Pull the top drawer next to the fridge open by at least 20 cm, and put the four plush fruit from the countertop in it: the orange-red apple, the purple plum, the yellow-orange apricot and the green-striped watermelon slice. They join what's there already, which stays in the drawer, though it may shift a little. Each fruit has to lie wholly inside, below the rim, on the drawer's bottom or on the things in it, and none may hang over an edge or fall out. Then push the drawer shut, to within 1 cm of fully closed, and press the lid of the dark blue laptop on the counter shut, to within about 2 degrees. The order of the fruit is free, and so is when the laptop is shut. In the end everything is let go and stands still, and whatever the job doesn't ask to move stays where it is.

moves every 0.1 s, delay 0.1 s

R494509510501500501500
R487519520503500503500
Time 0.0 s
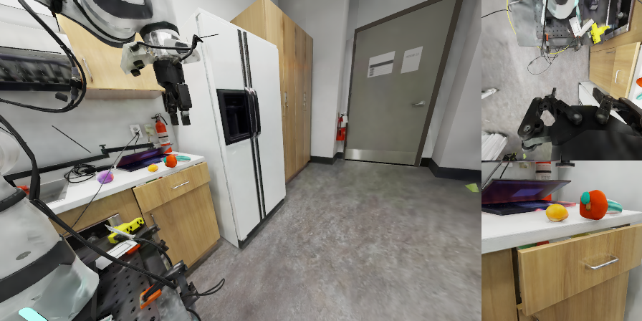C517 R452505365496600500432497573089e371423280

R486521523504500503500
R483526529505500504491
R482529532506500505491
R479531535507501505493
R484524528506501504500
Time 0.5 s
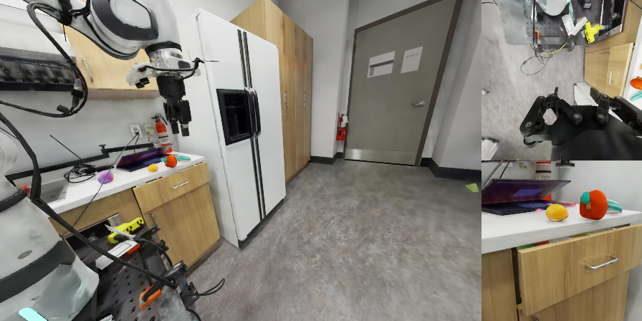C517 R446513373491599504431490572080e374422282

R484525528507501505492
R483525530508501506492
R480529534509500507494
R485523527508499505500
R485525527508499505491
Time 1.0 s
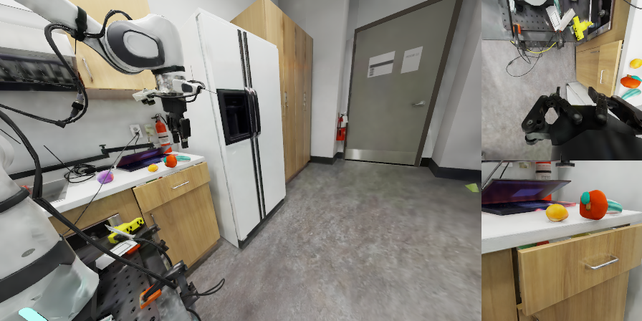C517 R439524384483598512433479571072e379420287

R485526529509499506491
R482529533511499508493
R487523526509499506500
R487525526509499506492
R486526529509499507492
